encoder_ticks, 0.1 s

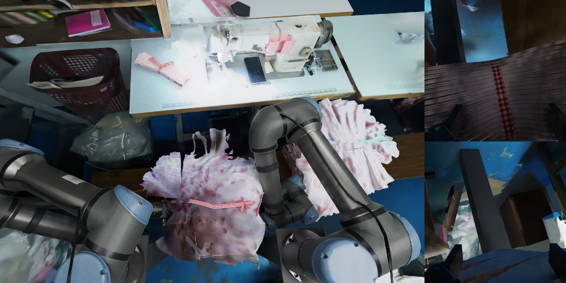R joints -73 -187 -134 31 152 84, 133 -141 -236, -41 80 -44, -91 -32 27, 88. L joints -25 -187 -123 -202 -66 179, 180 105 -165, 3 -90 -43, 98 -6 19, 87. Camera 95 22 792, 38 -4 -92, -4 -100 3
1216,-79,526,2398,3777,3008,88,1766,-79,648,-245,1296,4086,87

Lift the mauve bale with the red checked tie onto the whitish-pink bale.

1222,-67,515,2420,3779,3030,88,1754,-58,639,-256,1307,4081,87
